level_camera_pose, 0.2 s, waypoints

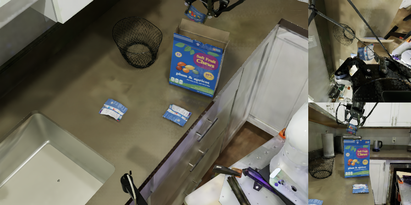R 130 883 969, -28 96 1, 88 26 -40, 58. Camera 1202, 0 81 58, 100 0 0
R533721492472596501588526460058

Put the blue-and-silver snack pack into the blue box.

R533729491472596501588526460026
